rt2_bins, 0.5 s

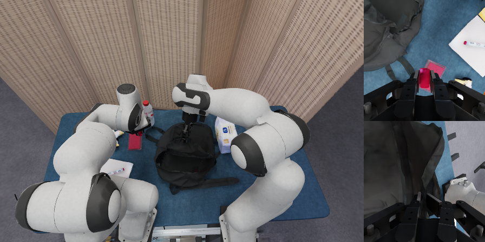R 316 43 219, -59 10 -80, -78 20 59, 8. L 332 278 231, 0 0 -100, -57 82 0, 16. Camera -185 29 1160, 54 4 -84, 9 -100 1

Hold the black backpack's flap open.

0 144 125 123 132 168 127 255 128 128 128 128 128 128 254
